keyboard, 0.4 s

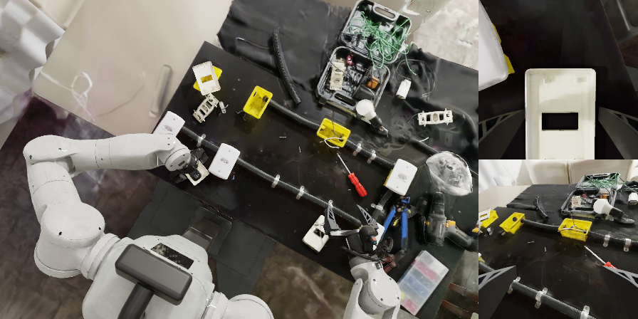R 316 940 -46, -11 53 84, 98 21 0, 89. L -172 1129 92, 11 98 -14, -76 0 -65, 90. Camera 1150, 0 99 11, 100 0 0

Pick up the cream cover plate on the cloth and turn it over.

R> a42 w15 i3 q4 j8 L> d1 f4 s1 x3
